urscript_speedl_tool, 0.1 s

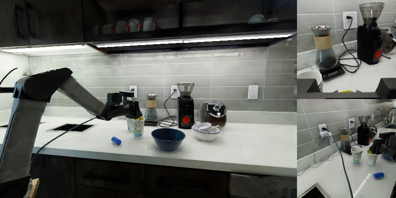R -60 175 725, 61 5 79, 79 5 -61, 35. Camera 315, 0 11 99, 100 1 0

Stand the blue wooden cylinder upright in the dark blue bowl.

speedl(in_tool([0.031, -0.018, -0.068, -0.25, -0.31, 0.54]), a=5)
rq_move(133)
